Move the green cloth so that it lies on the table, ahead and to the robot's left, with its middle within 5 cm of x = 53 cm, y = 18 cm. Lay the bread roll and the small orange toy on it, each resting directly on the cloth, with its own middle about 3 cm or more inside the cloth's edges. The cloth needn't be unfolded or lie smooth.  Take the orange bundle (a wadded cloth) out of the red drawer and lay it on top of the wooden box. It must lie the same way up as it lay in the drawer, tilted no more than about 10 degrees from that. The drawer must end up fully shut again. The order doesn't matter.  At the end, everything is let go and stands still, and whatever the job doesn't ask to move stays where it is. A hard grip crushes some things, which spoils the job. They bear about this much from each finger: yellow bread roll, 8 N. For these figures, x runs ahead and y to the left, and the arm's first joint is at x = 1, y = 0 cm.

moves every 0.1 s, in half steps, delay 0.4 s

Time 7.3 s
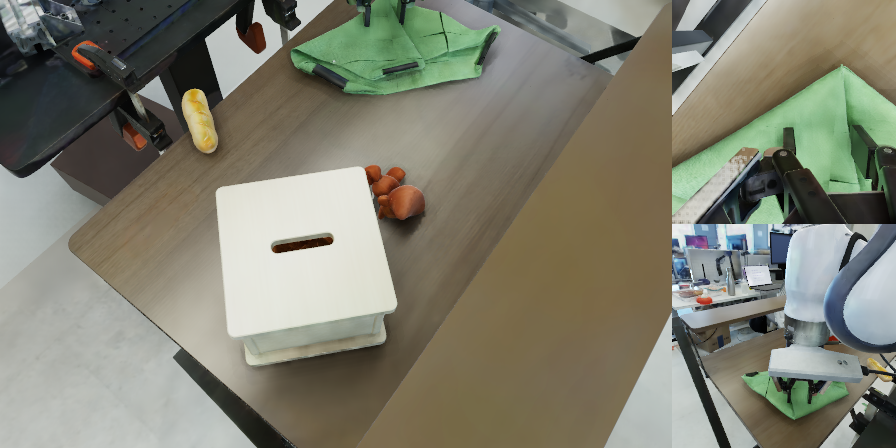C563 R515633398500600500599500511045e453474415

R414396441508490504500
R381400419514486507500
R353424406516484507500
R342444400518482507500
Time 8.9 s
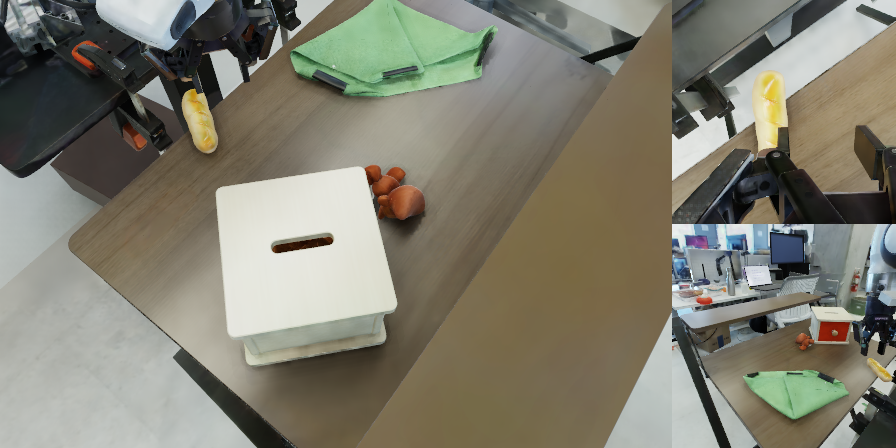C563 R462620356493598519595501532052e422461395

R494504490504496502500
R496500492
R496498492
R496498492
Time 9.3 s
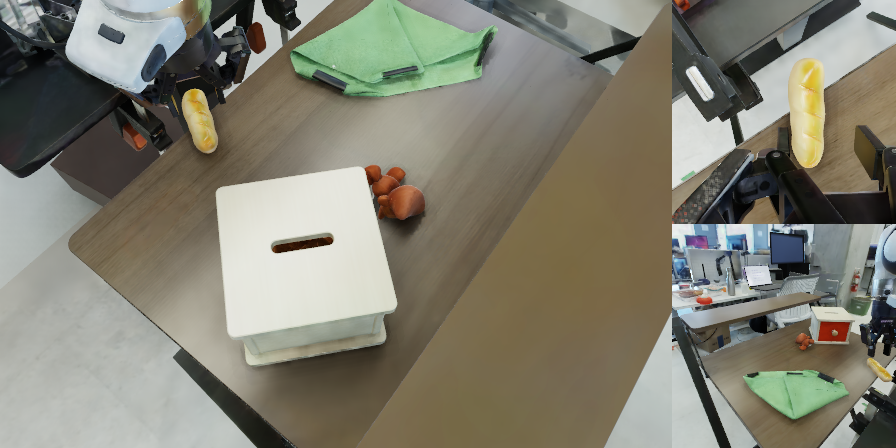C563 R457623352492597521594500535052e422463391

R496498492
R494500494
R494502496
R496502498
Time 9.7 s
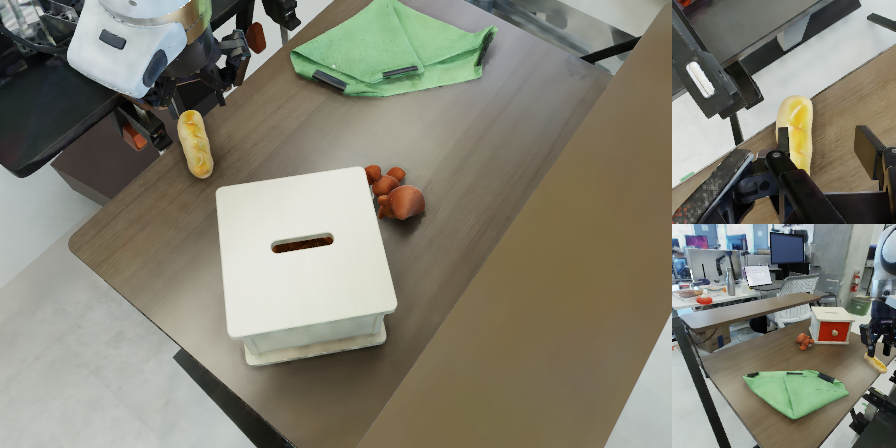C563 R457623352491597522594500535052e422463391

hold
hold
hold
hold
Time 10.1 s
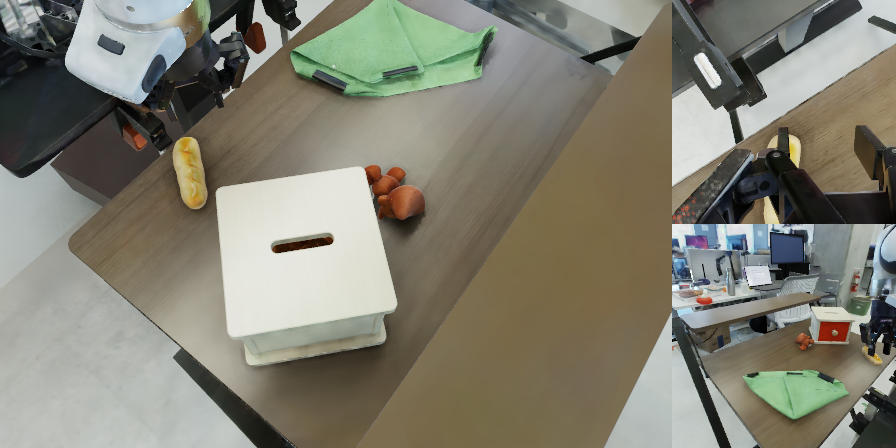C563 R456623351491597523593500536052e421464390

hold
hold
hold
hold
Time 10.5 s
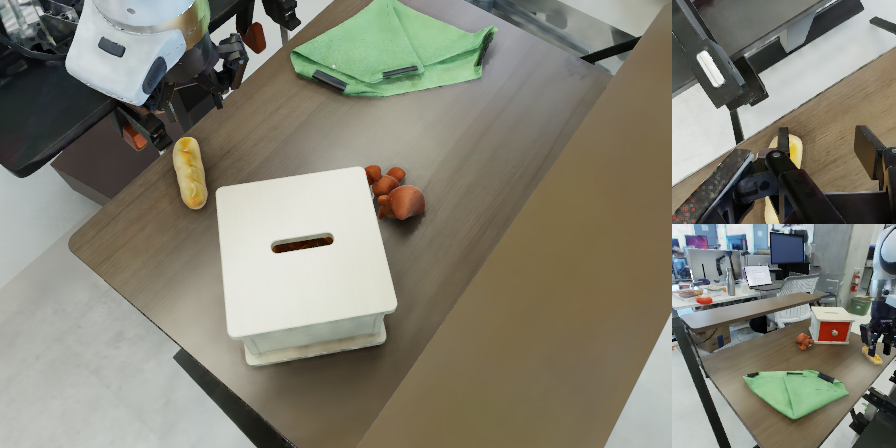C563 R456623351491597523593501536052e421464390

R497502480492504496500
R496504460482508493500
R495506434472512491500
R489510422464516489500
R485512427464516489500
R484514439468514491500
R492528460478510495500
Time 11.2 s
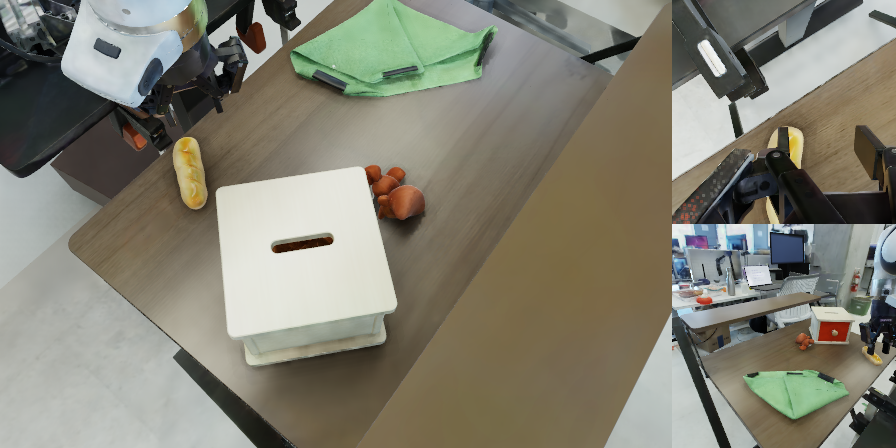C563 R457623347493598518594500535052e421464389

R501542474486506497500
R505552486490504498500
R506560490492504500500
R502556494492504500500
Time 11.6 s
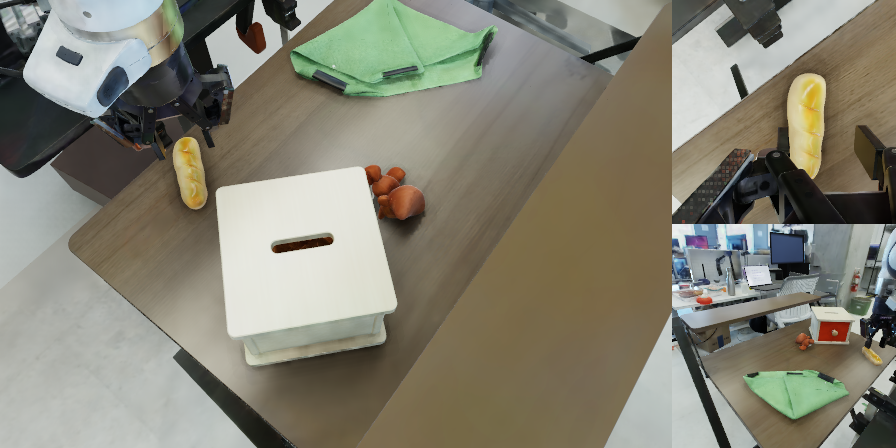C563 R455624336499600505596500529052e421466388

R498550498494504500500
R498534496494504500500
R498520492494502500500
R500508488492502500500
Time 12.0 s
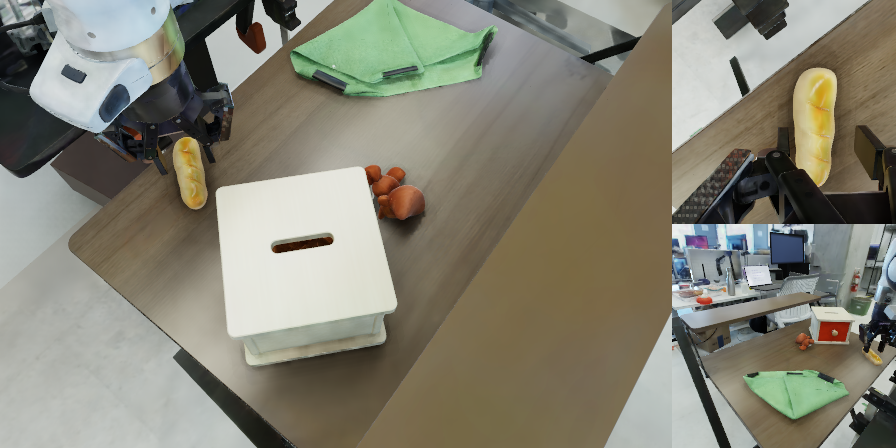C563 R455631336499600503596500528052e423469385

R502502488492502500500
R500500488492502500500
R500500490492502500500
R500502494494502500500
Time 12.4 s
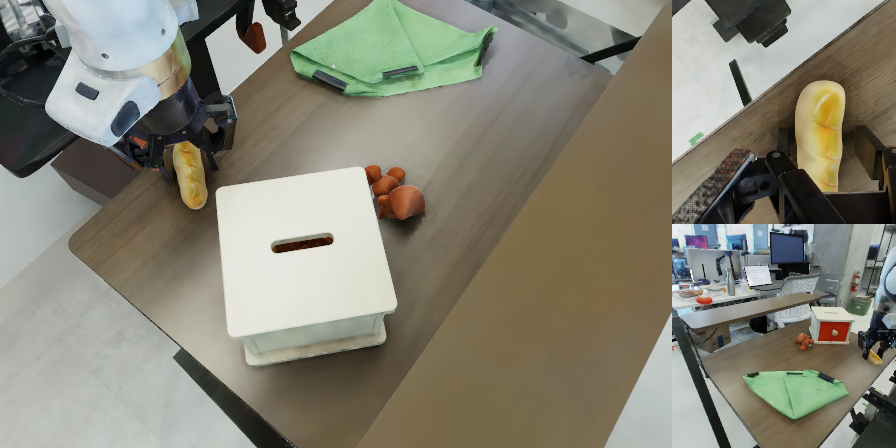C563 R454635337499600504596500528052e425473382

hold
R498502502
R496500504
R496498504
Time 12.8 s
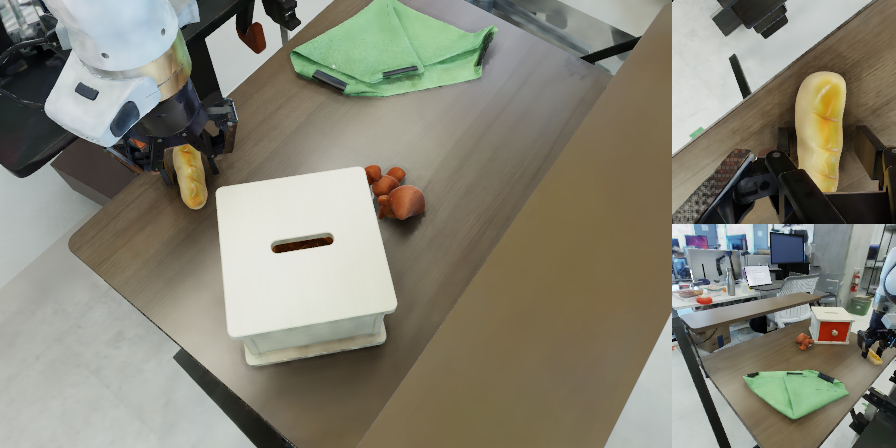C563 R455635335500600501596500528052e425473383

R496498504
R498498502
hold
hold
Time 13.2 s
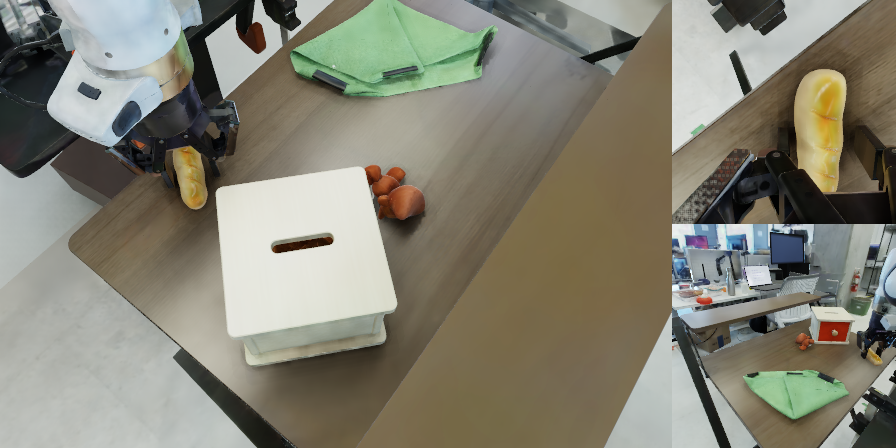C563 R455636335499600500596501527052e426473383

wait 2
R500496502500500500475
R500496502500500500475
R500496502500500500478
R500496502500500500488
